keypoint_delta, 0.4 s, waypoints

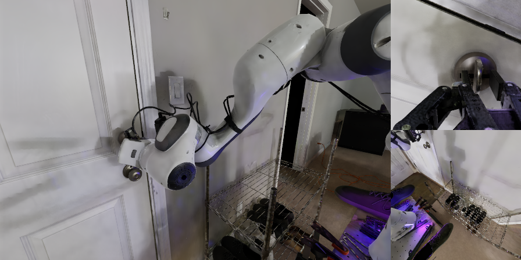R -250 186 559, -64 0 77, 28 93 23, 30. Camera 533, -1 27 96, 100 3 0

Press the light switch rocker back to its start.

R497502501499495499502503502
